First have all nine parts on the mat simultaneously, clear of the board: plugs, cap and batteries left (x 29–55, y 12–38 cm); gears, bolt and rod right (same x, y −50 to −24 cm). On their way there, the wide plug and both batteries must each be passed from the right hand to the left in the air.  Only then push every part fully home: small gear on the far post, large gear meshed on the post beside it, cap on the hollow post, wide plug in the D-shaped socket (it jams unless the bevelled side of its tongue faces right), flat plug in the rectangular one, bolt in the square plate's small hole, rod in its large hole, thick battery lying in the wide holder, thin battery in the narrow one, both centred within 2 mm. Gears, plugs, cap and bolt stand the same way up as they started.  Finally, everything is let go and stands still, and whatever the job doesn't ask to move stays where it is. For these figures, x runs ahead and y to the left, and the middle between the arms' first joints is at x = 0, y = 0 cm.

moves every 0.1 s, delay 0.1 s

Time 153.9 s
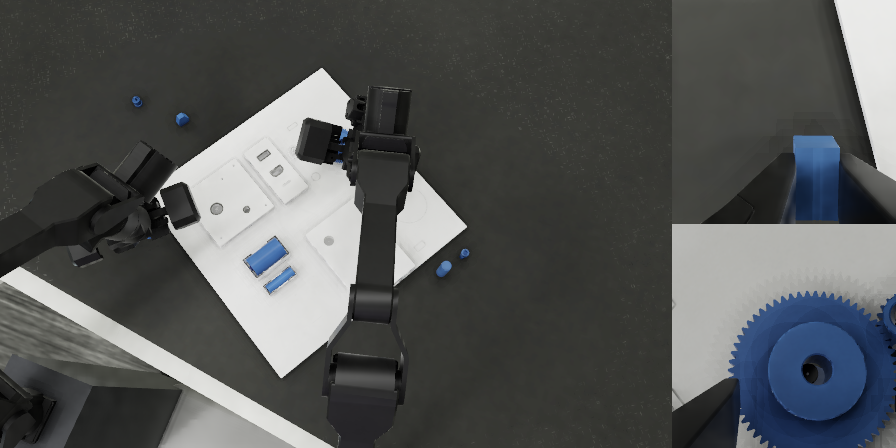C573 R499712349473580554593536492046 L422713312493598519592499538009

R500502502
R499503503
R498504503
R499503503
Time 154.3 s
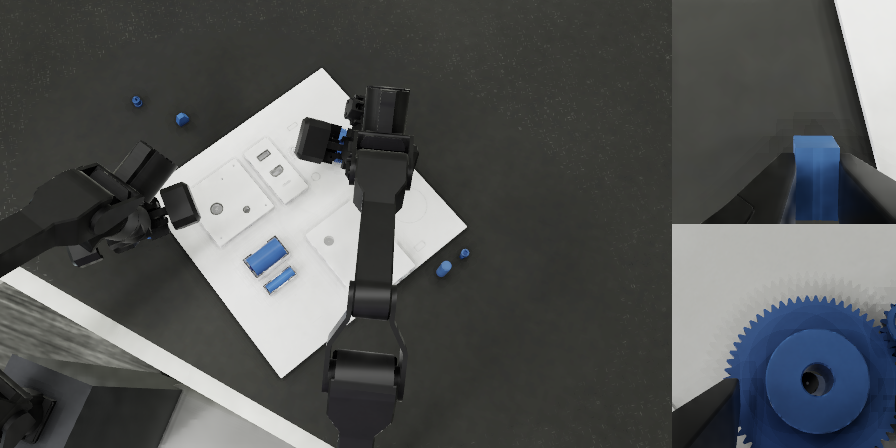C573 R498713350473580554593536492046 L422713312493598519592499538009

R500503502
R499503502
R500503503
R499502502
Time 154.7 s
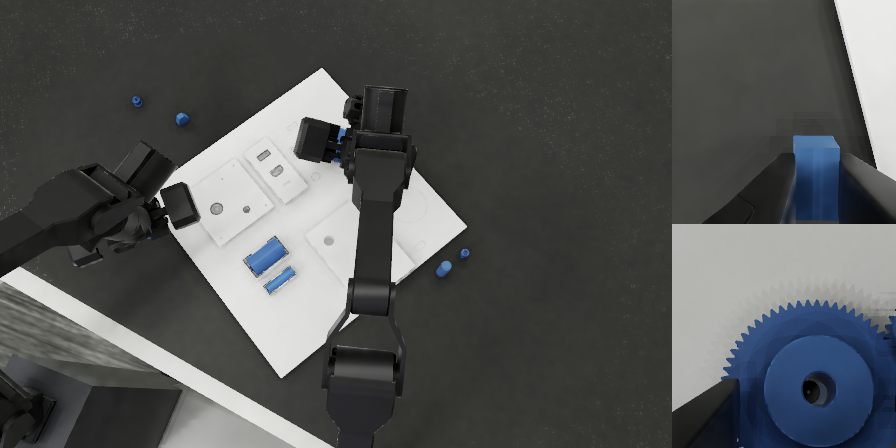C573 R498714351473580554593536492046 L422713312493598519592499538009

R500501501500500500477
R500500500500500500477
R500499500500500500490
R500500500500500500494
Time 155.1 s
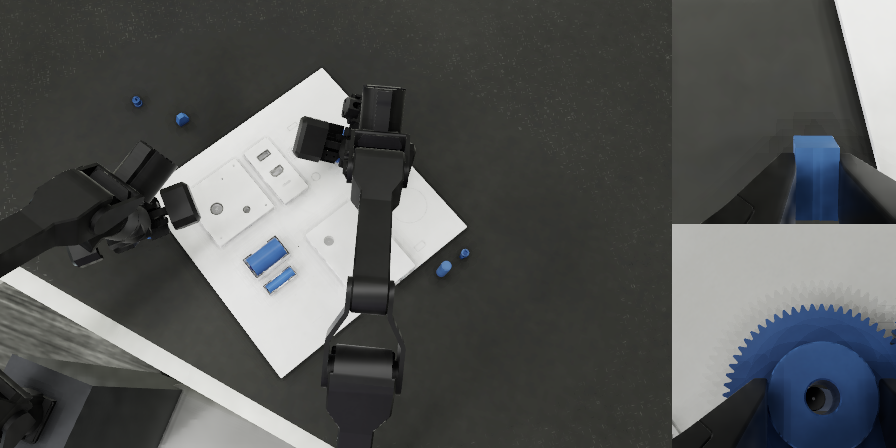C573 R498715351473580554593537493030 L422713312493598519592499538009

R500500500500500500494
R500500500500500500494
R500500500500500500504
hold
R499500500500500496500
R498499500500500491500
R499499500499501487500
R499499500499501486500
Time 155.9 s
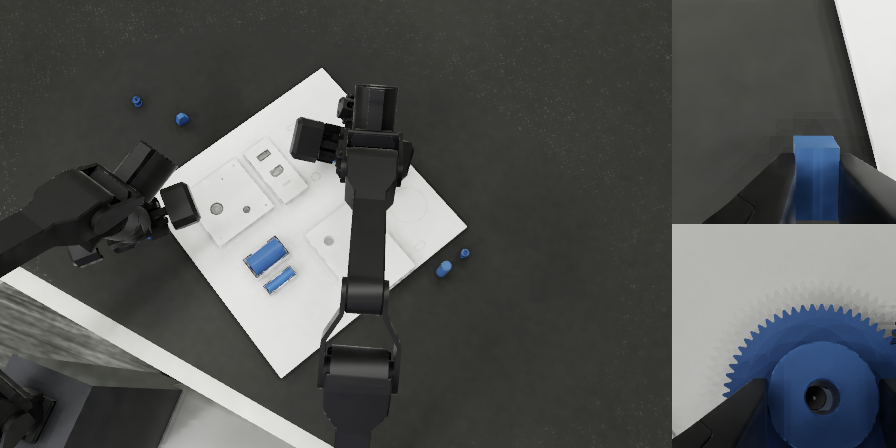C573 R497715351479582554595529492030 L422713312493598519592499538009

R498498500499501485500
R498499500499500485500
R499498500499500486500
R499498500499500487500
